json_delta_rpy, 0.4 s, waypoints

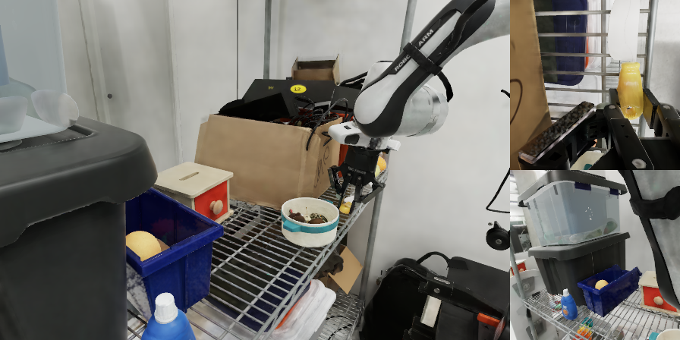R 587 -366 23, 15 2 -99, -99 -5 -15, 27. Camera 351 325 377, 57 -74 -35, -79 -61 2

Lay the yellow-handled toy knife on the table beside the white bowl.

{"arm": {"position": {"x": 3.9, "y": -1.8, "z": -5.5}, "rotation": {"roll": -0.2, "pitch": -0.2, "yaw": 0.3}, "grip": 0.00}}
